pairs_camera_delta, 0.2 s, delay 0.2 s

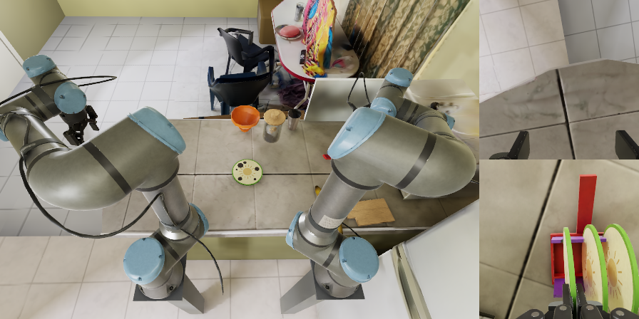R 510 -86 1082, -2 57 82, -37 -77 52, 6. L -549 -79 966, -1 57 82, 16 -81 56, 79. Camera 997, 1 -57 -82

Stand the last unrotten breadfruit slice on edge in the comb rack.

R: position x=-1 y=+7 z=+9 rotation rx=-0.1 ry=+0.0 rz=+0.1 grip=-1 | L: position x=+0 y=+0 z=+0 grip=+1
